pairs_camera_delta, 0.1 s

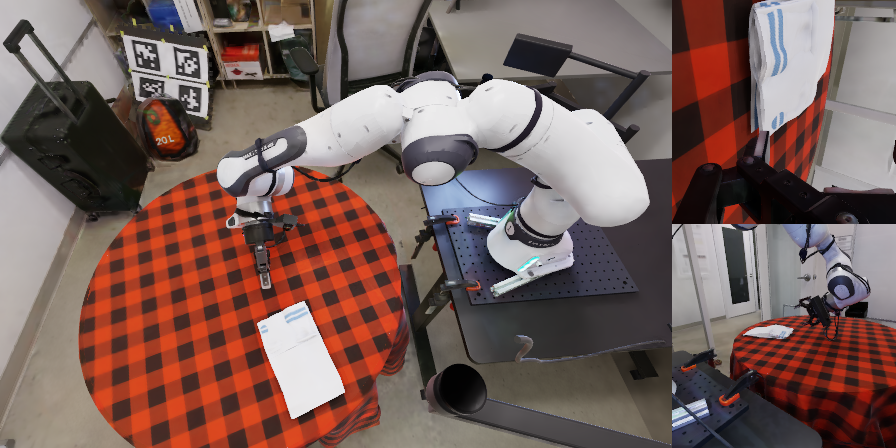R -174 162 828, 18 98 -8, 18 -12 -98, 88. Camera 896, 0 -54 -84

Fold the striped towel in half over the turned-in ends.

position x=+2 y=-34 z=-34 rotation rx=+13.9 ry=-3.9 rz=+1.9
